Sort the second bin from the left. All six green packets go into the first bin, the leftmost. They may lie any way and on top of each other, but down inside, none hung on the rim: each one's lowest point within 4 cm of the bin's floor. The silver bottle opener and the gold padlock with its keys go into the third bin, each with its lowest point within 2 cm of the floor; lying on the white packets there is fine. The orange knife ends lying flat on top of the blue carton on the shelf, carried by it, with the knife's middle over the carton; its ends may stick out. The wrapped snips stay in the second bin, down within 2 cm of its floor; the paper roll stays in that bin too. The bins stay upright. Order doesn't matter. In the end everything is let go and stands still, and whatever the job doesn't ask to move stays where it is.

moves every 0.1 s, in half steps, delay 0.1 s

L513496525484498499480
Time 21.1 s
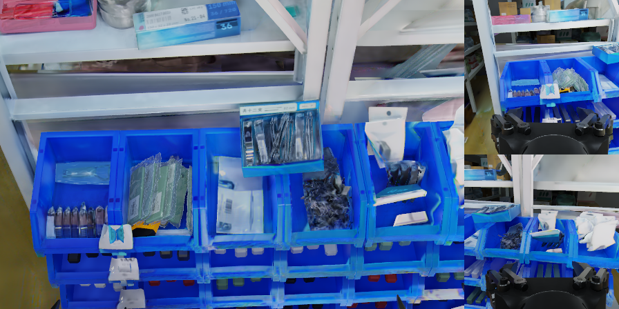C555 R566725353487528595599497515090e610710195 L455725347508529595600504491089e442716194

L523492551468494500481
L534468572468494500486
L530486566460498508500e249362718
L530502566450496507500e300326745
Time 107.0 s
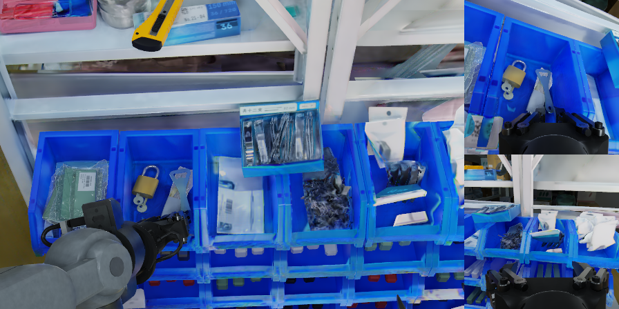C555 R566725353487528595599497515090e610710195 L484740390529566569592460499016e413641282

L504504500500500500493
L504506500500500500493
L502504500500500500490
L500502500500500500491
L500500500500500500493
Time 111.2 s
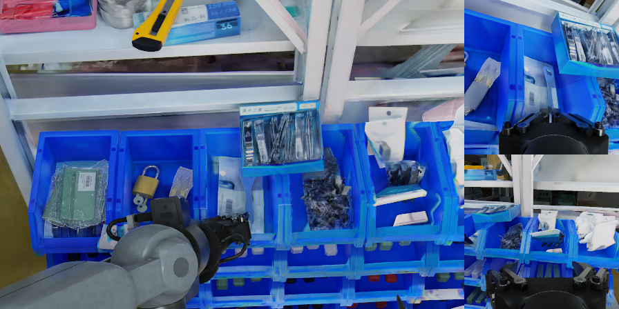C555 R566725353487528595599497515090e610710195 L507737388535566567591460491006e420646286

L496456494500500500514
L495416490
L484394497502502506500
L478404497499504512500e473456484
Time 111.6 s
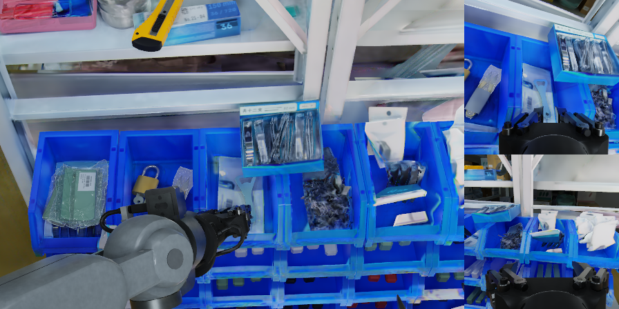C555 R566725353487528595599497515090e610710195 L505725387534567566592462491021e417641285

L462442504497506522500e486466493
L453468511496506528500
L445486515496506534500
L443488515496506534500
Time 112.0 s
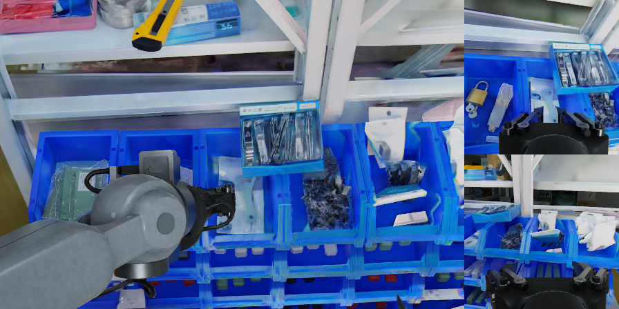C555 R566725353487528595599497515090e610710195 L496718387524575562597480487021e416633285

L443488515496506534500
L441488515496504534500
L439492517496504532500
L443496519496504528500
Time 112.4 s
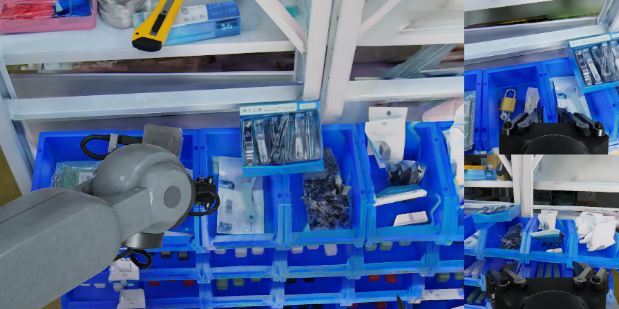C555 R566725353487528595599497515090e610710195 L485718389508581558599503483021e420628287

L453498515497502520500
L465504514499502510500
L471510512e512476503
L473512511e514472503
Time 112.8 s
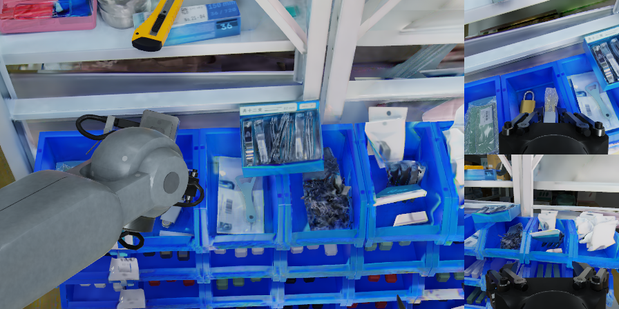C555 R566725353487528595599497515090e610710195 L478719392502582557598510481021e422625288

L475506511
L481502509
L486504507500500502500
L484506507e514482505
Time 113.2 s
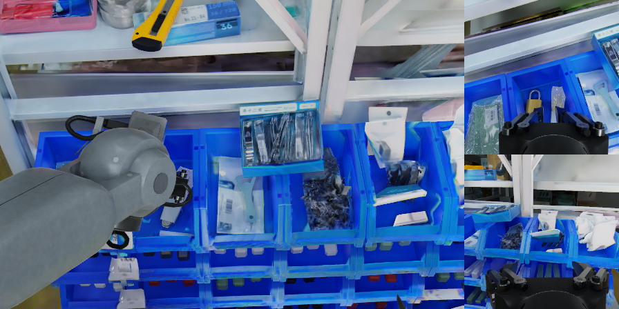C555 R566725353487528595599497515090e610710195 L475720393501582557597512481021e424622288

L484508507e516480505
L484502507
L490498507
L496498504
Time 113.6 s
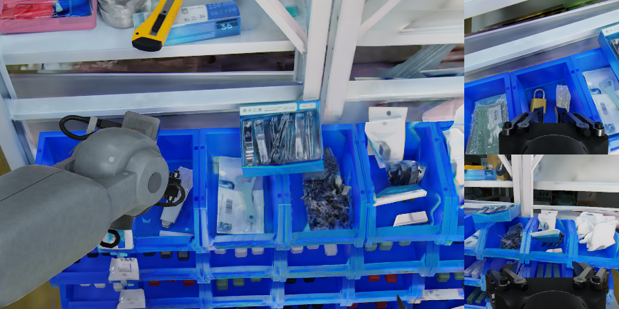C555 R566725353487528595599497515090e610710195 L473722394501583556597512481021e425620289

L498498502
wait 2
L497518520500500506491
L494540540501502510491
L494554544499502510494
